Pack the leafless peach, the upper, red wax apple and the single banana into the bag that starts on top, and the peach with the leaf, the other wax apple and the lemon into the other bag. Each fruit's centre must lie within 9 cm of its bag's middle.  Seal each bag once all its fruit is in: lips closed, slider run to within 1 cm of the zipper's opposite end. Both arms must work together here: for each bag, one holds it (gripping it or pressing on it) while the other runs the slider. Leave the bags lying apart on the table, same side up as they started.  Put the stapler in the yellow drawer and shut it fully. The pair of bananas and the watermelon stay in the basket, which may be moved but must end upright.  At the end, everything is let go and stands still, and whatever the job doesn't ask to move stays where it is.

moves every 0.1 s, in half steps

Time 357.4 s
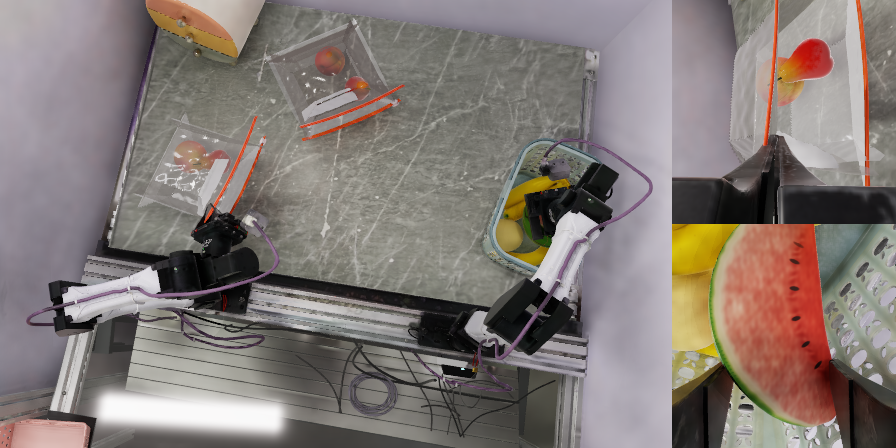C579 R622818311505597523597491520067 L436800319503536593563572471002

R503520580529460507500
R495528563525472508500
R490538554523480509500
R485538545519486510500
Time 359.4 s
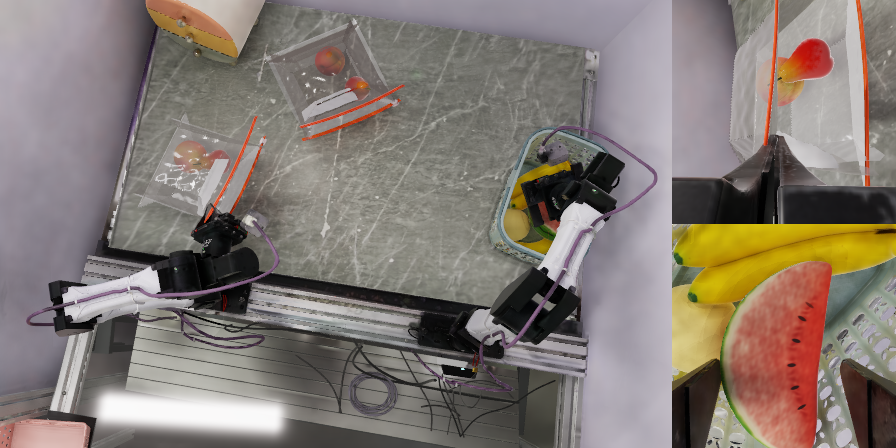C579 R623816324497593537593489534085 L436800319503536593563572471002

R485402484494514512500
R467416465490524526500
R444432445487538544500
R433438434486548555500
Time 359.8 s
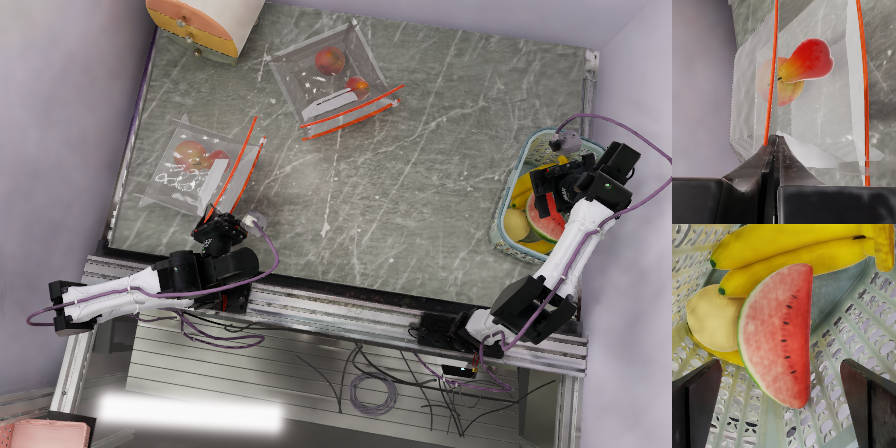C579 R620803324491591540596497528085 L436800319503536593563572471002

R428438427487558563505
R425432427488562564505
R423426431491564564505
R420422436492562566500
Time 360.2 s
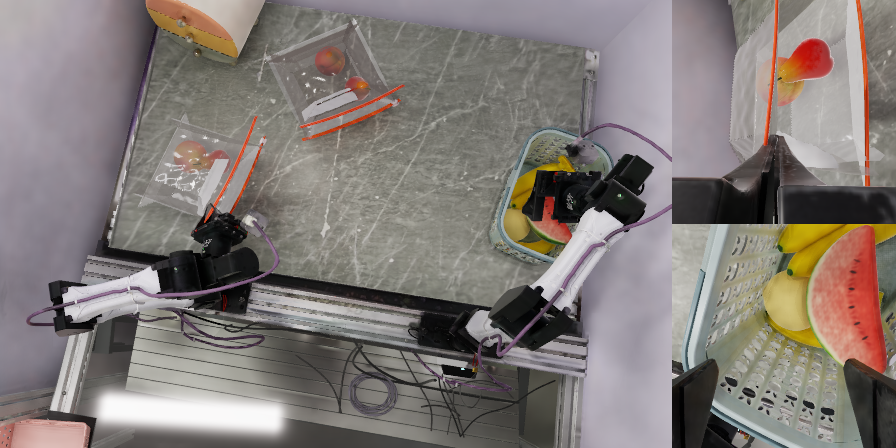C579 R610794316477588542597525502090 L436800319503536593563572471002

R440440451492548550500
R459460466492532535500
R478478479492518519500
R487486485492512512500
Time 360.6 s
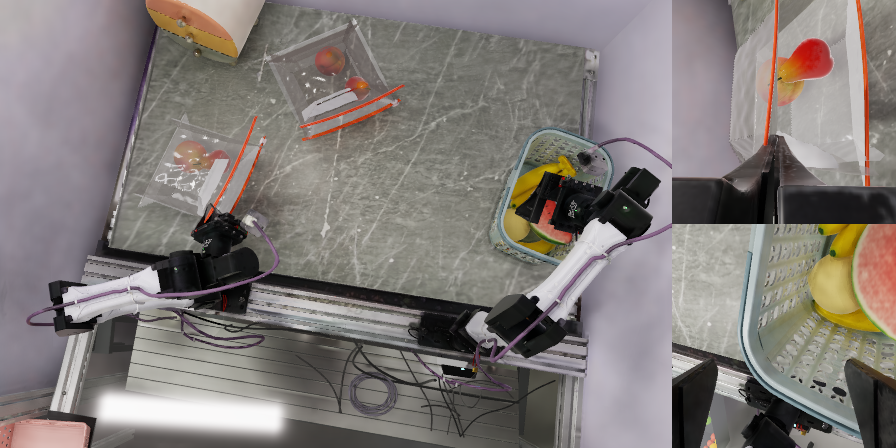C579 R605789313470584545591539488091 L436800319503536593563572471002

R495490484494510508500
R497490484494508505500
R500492487495506504500
R500492490
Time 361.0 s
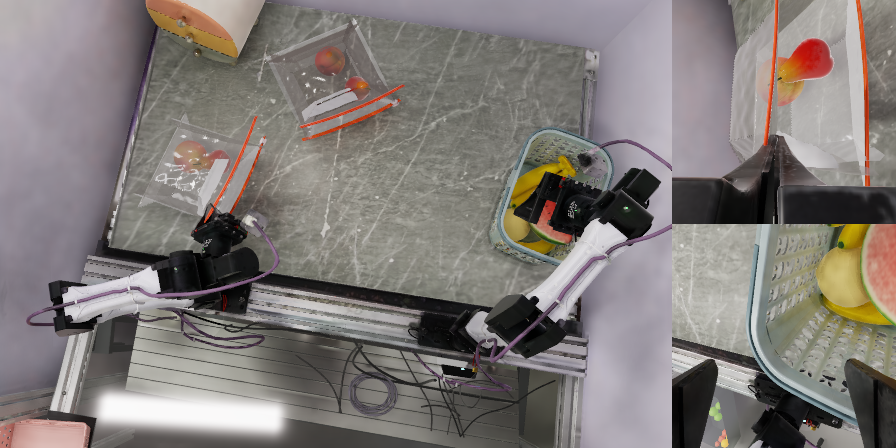C579 R604788312469584544590541485091 L436800319503536593563572471002

R501496494
hold
hold
hold
